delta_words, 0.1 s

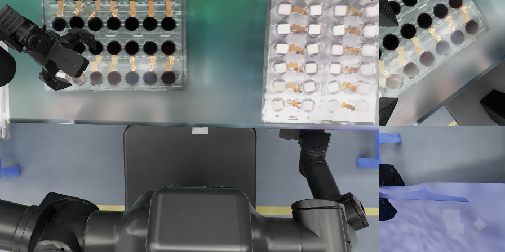R 524 1397 -118, 42 89 16, 6 -20 98, 14. L -283 942 68, 20 97 -15, -59 -1 -81, 108. Camera 1070, 0 100 -10, 100 0 0

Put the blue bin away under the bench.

R right 2 up 1 away 2 tipaway 0 close 14 L right 0 close 1
